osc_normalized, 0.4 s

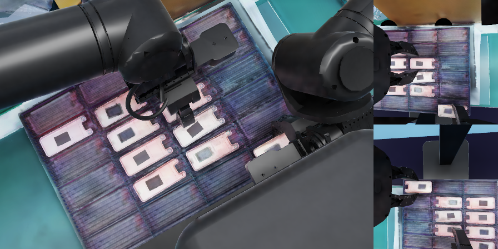R 124 -170 42, 1 -1 -100, 100 0 1, 43. L 300 -23 44, 1 0 -100, -100 1 -1, 51. Camera 154 35 755, 14 -8 -99, -49 -87 0

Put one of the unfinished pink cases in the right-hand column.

[-0.001, -0.033, -0.024, 0.000, 0.000, 0.000, 0.40, -0.004, -0.039, -0.021, 0.000, 0.000, 0.000, 0.09]
